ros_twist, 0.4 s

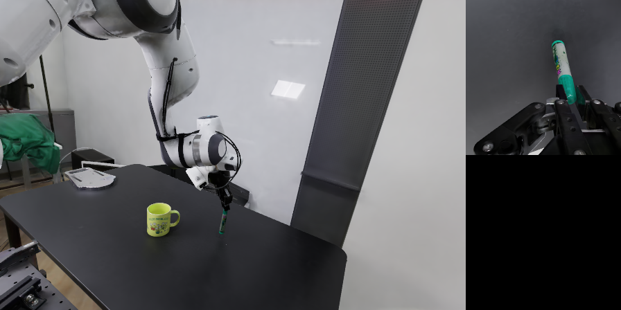R 663 -26 140, 23 -18 -96, 60 80 -1, 17. Camera -14 -370 573, 85 43 -29, 48 -87 13

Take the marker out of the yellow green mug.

twist: {linear: {x: -0.001, y: -0.001, z: -0.018}, angular: {x: 0.00, y: 0.00, z: -0.01}}
gripper: {position: 0.000}
